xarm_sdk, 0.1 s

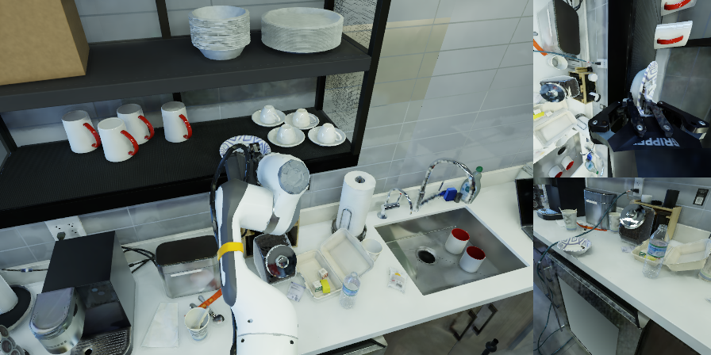R 740 -152 676, 86 7 -51, 51 5 86, 19. Camera -65 18 1287, 75 -20 -63, -26 -97 0
arm.set_servo_cartesian([740.3, -151.5, 675.7, 120.9, 0.2, 94.7])
arm.set_gripper_position(186)

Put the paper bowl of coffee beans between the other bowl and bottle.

arm.set_servo_cartesian([739.7, -151.3, 683.6, 121.2, 0.1, 94.9])
arm.set_gripper_position(180)
